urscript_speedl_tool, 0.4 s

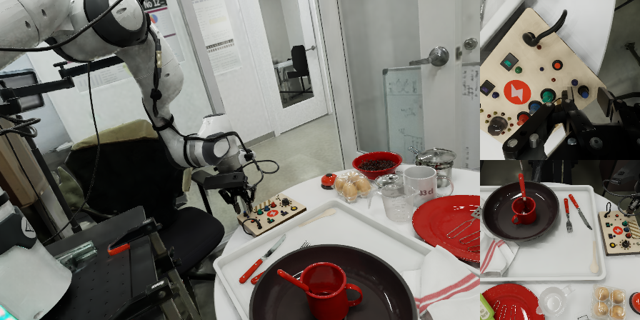R -126 499 847, 0 100 0, -95 0 32, 38. Camera 551, -10 35 93, 96 27 0

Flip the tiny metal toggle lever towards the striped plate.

speedl(in_tool([-0.001, 0.000, -0.001, 0.00, 0.00, 0.00]), a=5)
rq_move(145)
